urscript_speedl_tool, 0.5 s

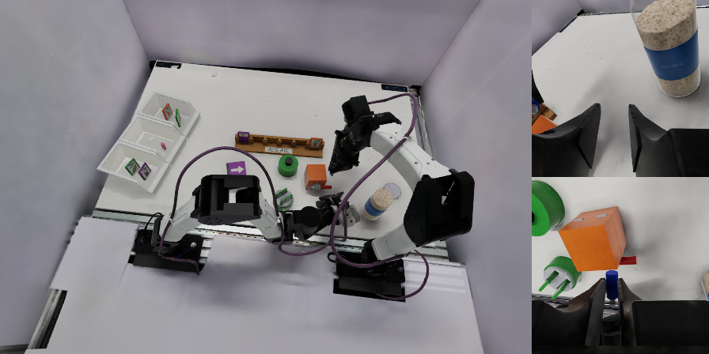R 228 769 447, -15 96 24, 96 20 -21, 11. L 257 799 351, 83 3 55, 49 42 -76, 30. Camera 891, 2 88 47, 100 -2 0

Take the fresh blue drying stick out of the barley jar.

speedl(in_tool([0.000, 0.001, 0.001, 0.00, 0.00, 0.00]), a=5) # right
rq_move(255) # right
speedl(in_tool([0.042, -0.055, 0.002, 0.44, -0.43, 0.63]), a=5) # left
rq_move(183) # left
